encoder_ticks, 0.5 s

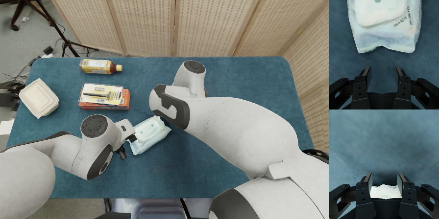R joints 14 29 5 -115 18 137 12, 536 -22 51, -17 21 -96, -79 -61 1, 42. L joints 18 6 -26 -158 11 163 -11, 382 183 46, 0 1 -100, -79 -61 -1, 40. Camera 246 -19 852, 37 2 -93, 6 -100 0
2205,2382,2109,742,2253,3609,2188,42,2256,2114,1749,252,2174,3898,1921,40

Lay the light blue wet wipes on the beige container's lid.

2205,2402,2110,748,2255,3624,2184,42,2239,2147,1779,258,2235,3922,1875,40
